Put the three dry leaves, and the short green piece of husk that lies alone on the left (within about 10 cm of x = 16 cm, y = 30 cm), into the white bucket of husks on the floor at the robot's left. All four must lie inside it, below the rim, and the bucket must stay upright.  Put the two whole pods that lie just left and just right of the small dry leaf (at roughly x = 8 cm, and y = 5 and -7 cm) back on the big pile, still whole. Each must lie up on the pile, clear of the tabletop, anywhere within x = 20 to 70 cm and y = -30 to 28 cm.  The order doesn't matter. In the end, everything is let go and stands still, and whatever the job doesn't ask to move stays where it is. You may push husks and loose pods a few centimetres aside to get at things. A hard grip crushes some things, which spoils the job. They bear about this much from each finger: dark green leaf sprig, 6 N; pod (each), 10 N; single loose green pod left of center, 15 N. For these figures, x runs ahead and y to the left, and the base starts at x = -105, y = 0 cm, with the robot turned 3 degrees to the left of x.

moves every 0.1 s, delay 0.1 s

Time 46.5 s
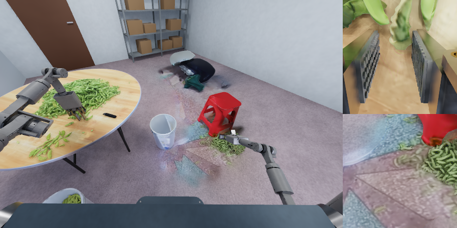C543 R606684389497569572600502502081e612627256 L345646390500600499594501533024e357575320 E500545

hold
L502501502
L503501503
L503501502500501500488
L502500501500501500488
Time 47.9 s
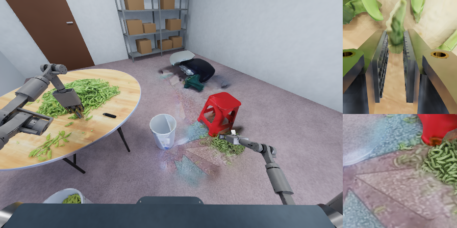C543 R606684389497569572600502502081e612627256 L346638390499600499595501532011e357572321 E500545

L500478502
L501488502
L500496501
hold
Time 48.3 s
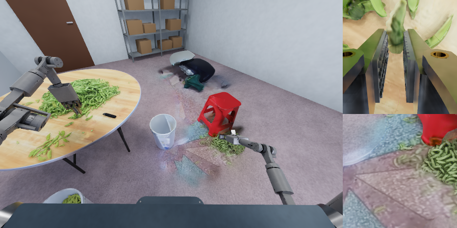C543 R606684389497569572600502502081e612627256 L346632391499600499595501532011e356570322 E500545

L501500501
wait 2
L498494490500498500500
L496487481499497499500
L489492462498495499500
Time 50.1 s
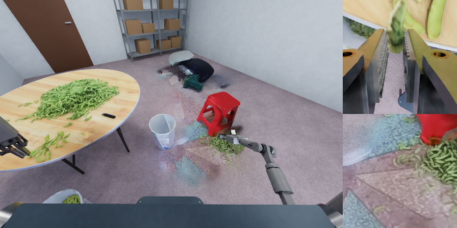C544 R606684389497569572600502502081e612627256 L327629308509599490576500565011e331591260 E500545

L487518437497491498500
L490531443498493499500
L492542449500494501500
L498554460501495502500
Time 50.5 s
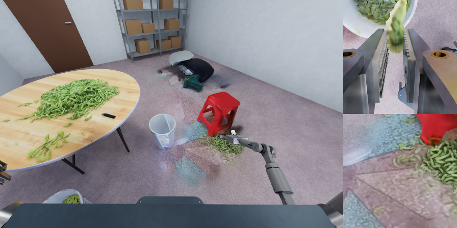C544 R606684389497569572600502502081e612627256 L323638287511599489569500572011e334596239 E500545

L501560470502496503500
L505564481503497503500
L507566488503497503500
L508567492503497503500
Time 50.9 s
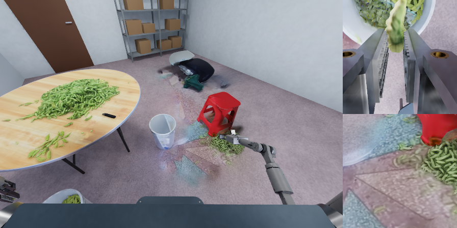C544 R606684389497569572600502503081e612627256 L323663278506600495565500576011e349604220 E500545

L509567494502497504500
L509567494502497504500
L510566495503498503500
L509566494503498503500
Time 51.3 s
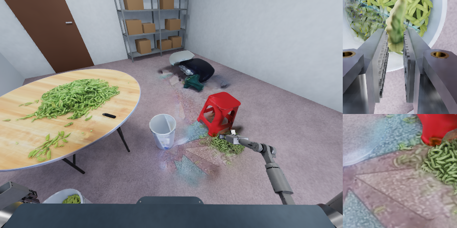C544 R606684389497569572600502502081e612627256 L325691276499600500562500578011e365611215 E500545

L509567495503497504500
L509566495503497504500
L509565496503498503500
L507557496502498503500e509507509
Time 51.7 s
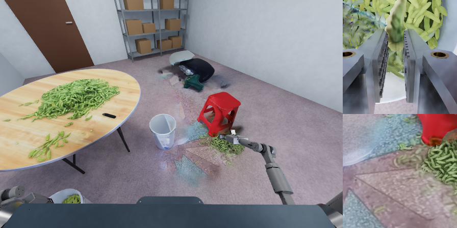C544 R606684389497569572600502502081e612627256 L327719274492600505559500580011e376616214 E500545

L505549498501498502500e504506510
L502545498501499502500
L501543500502498503500
L500542499502498503500
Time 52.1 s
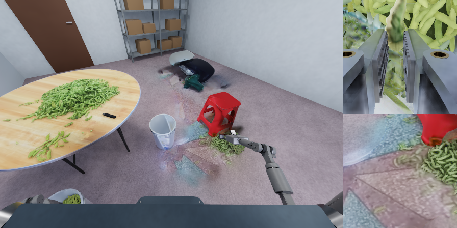C544 R606684389497569572600502503081e612627256 L327742273487599508557501582011e379620221 E500545

L501542499502499502500
L500538500502499502500e494506525
L500533501501499502500
L500518500
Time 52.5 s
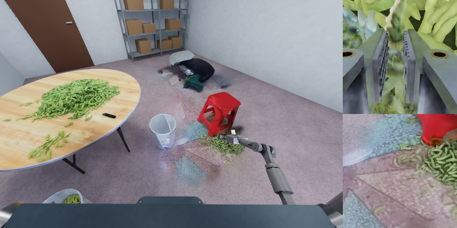C543 R606684389497569572600502503081e612627256 L328759272483598510555501583011e379622229 E500545

L501505502
hold
hold
hold
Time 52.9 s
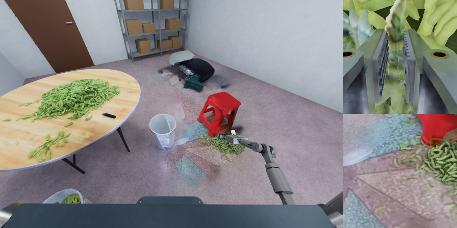C543 R606684389497569572600502503081e612627256 L328760273483598511555500583011e378623233 E500545

hold
L501500500500500500511
L500500500500500500511
L500500500500500500509
hold
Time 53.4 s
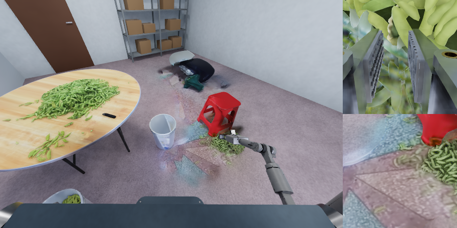C543 R606684389497569572600502503081e612627256 L328760273483598511556500583020e379623232 E500545

hold
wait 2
L501487501
L502474501499501498500
L501460500498502497500
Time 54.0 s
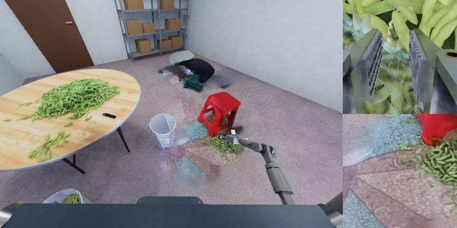C544 R606684389497569572600502503081e612627256 L328756274484598510555501583020e379622229 E500545

L501450500498502497500
L500446501498502497500
L500446500497502496500e482483474
L497442502497503496500e475481477
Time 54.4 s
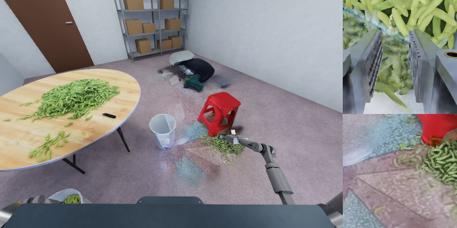C544 R606684389497569572600502502081e612627256 L330732274491599506557500582020e376617217 E500545

L494438501497503497500
L494437502497503497500
L493436503497503496500
L492436504497503496500
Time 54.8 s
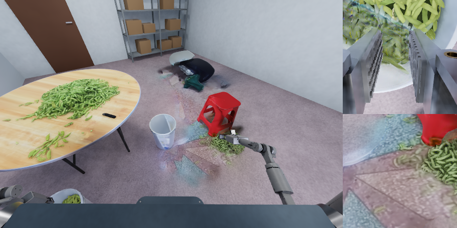C544 R606684389497569572600502502081e612627256 L328709274497600502561501579020e367610211 E500545

L492436504498503497500
L491436504497502497500
L491436504497502496500
L491435506498503496500
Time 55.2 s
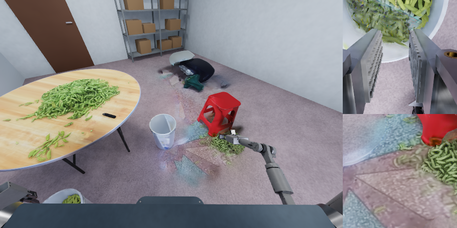C544 R606684389497569572600502503081e612627256 L326682275503600496563501577020e354602212 E500545

L492435504497503497500
L493436509497503497500
L493437514497503497500
L495441525497503497500
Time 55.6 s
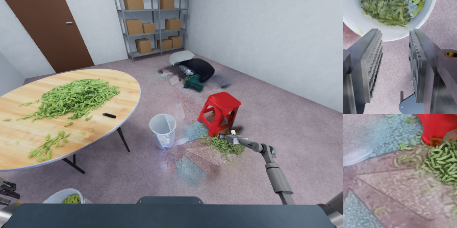C544 R606684389497569572600502503081e612627256 L324655277510599490566501575020e339593219 E500545

L498445534497503497500
L502456548501498501500
L504466558505494505500
L508480563506493505500
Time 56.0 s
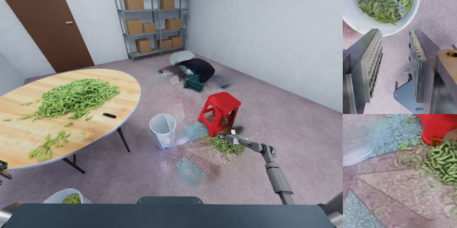C544 R606684389497569572600502502081e612627256 L324634293511599490565501576020e327585238 E500545

L509490565505493505500
L511497564504493505500
L511500564504494506500
L509508551503496504500
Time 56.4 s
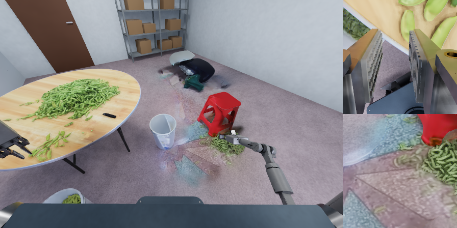C544 R606684389497569572600502502081e612627256 L327631319504600497556501583020e326586259 E500545

L508515538502497503500
L504519519
L503522506
L500517500
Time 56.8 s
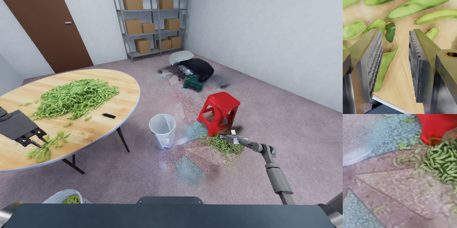C544 R606684389497569572600502502081e612627256 L329638333500600500552500585020e329588269 E500545

L500511499
L500505499
L500502499
hold
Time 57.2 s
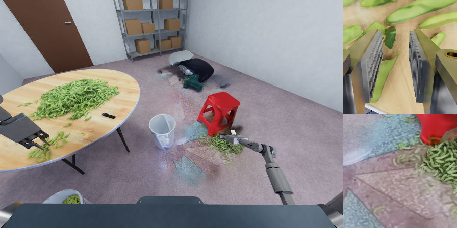C544 R606684389497569572600502502081e612627256 L329640333500600500552501585020e330589268 E500545

hold
L501506501500498500489
L502512502500497500489
L502511501500498500491
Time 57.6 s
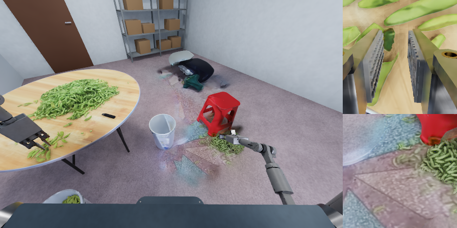C544 R606684389497569572600502502081e612627256 L330642333500600500551500586013e331590268 E500545

L500507500
L500503499
L500502499
L498501498500500500529
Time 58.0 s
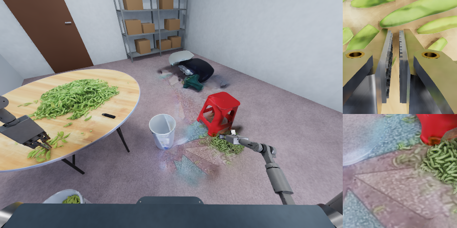C544 R606684389497569572600502502081e612627256 L330644333500600500550500587005e332591267 E500545

L497500495500500499529
L498500496500500500523
L499501498500500500507
L500504499500500500494
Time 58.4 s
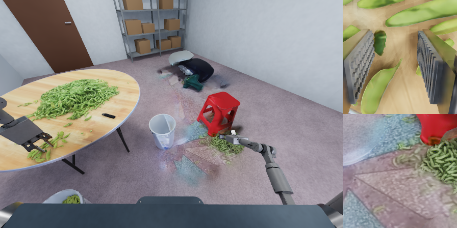C544 R606684389497569572600502502081e612627256 L329645332500600500550500587033e331591266 E500545

L500506499500500500494
L500505500500500500495
L499502500
L500501500500500500481
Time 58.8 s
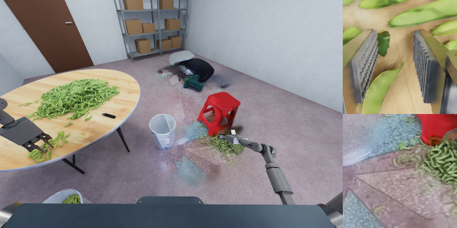C544 R606684389497569572600502503081e612627256 L329645332500600500550500587027e332592265 E500545

L500501500500500500481
L500502498499500500488
L502501500
hold
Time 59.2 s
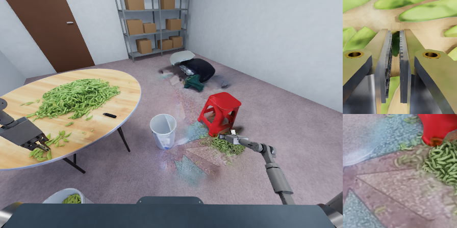C544 R606684389497569572600502502081e612627256 L328645331499600499550501587006e331592265 E500545

hold
L500493501
L500486501
L500479501
L500473501
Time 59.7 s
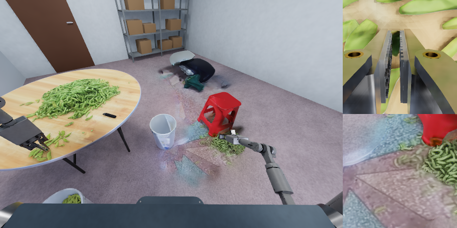C544 R606684389497569572600502502081e612627256 L329641330500600498550502587006e331590267 E500545

L500475502
L500478502
L500488502
L500497502
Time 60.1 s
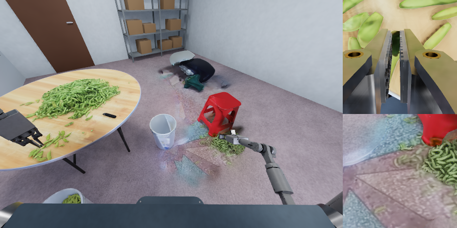C544 R606684389497569572600502502081e612627256 L329633331500600499550501587006e329587269 E500545

hold
hold
L498494491500502499500
L497488481499503498500
L492491463498505497500
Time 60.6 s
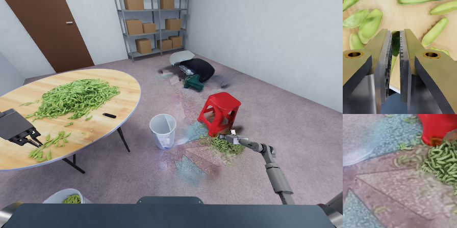C544 R606684389497569572600502502081e612627256 L329630327502600498552501585006e328586265 E500545

L490497448497507495500
L488503438496507495500
L488506436496508495500
L490516437495508495500
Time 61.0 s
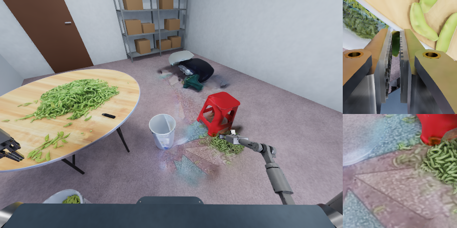C544 R606684389497569572600502503081e612627256 L325630304509599493562500578006e326585248 E500545

L491524440495507496500
L493538450498503499500
L495549459501500501500
L500558470502498502500
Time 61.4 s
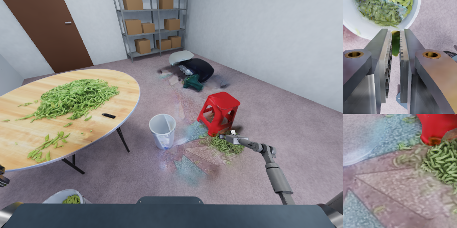C544 R606684389497569572600502503081e612627256 L322642286511599490568500574006e331588230 E500545

L501561480502497503500
L504564490502497503500
L505564496503497504500
L507564498503498504500
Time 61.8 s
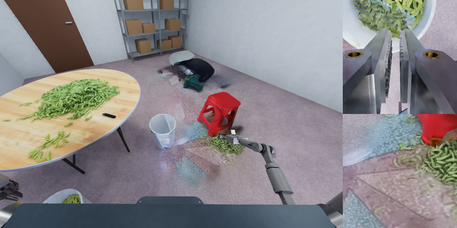C544 R606684389497569572600502503081e612627256 L322667280505600495565500576006e344598217 E500545

L507565498503498503500
L506564499503497503500
L506564498503497504500
L506564499503498504500
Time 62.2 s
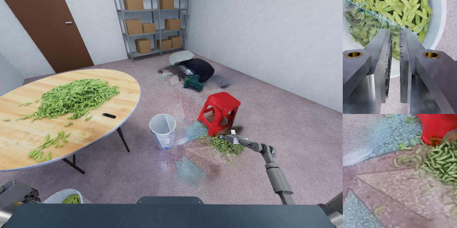C544 R606684389497569572600502503081e612627256 L323694279498600501562500579006e357606214 E500545

L507564499502497503500
L506563500502497503500
L504562501503498504500
L503553501503498503500
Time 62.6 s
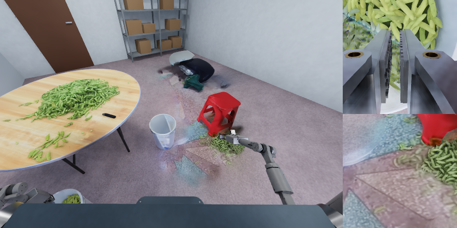C544 R606684389497569572600502503081e612627256 L324721280492600505559501581006e367614217 E500545

L503546501502498502500
L499542502502498503500
L499541502501499502500
L498541502501499502500
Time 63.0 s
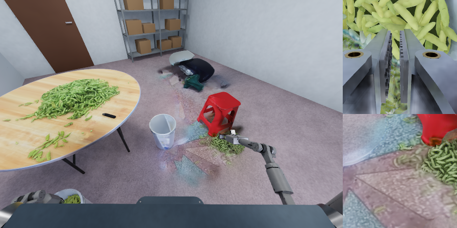C544 R606684389497569572600502503081e612627256 L324741280487599508557501582006e372619225 E500545

L497540504502498503500
L498535503502498503500
L499531503
L499517502
